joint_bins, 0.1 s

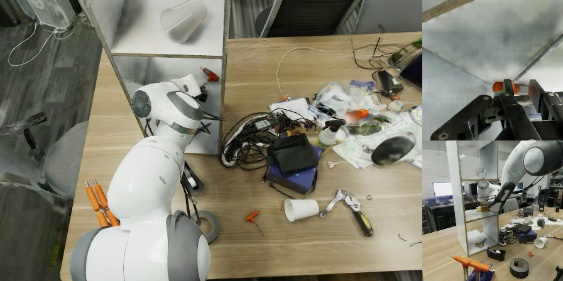R joints 15 40 -19 -87 -51 162 79, 851 -19 351, 65 -38 -66, 50 87 0, 26. Camera 225 -68 1155, 46 1 -89, 1 -100 0

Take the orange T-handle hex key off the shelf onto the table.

126 132 129 132 129 128 127 74
